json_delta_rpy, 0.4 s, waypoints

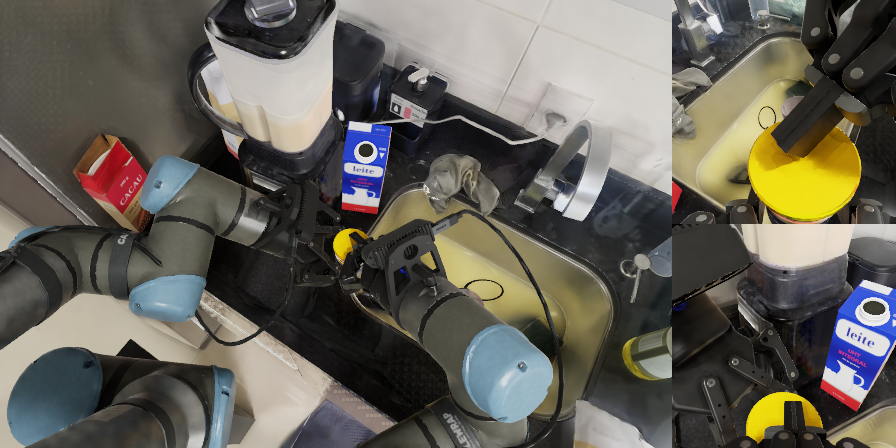R 384 113 353, 38 74 -56, 89 -46 0, 0. L 379 120 290, 37 -68 -63, -88 -47 0, 52. Camera 146 -5 939, 37 24 -89, 55 -84 0

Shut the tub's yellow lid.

{"right": {"position": {"x": -0.1, "y": -0.1, "z": -5.9}, "rotation": {"roll": -0.2, "pitch": 0.2, "yaw": 0.1}}, "left": {"position": {"x": 0.2, "y": 0.1, "z": 0.0}, "grip": 0.13}}
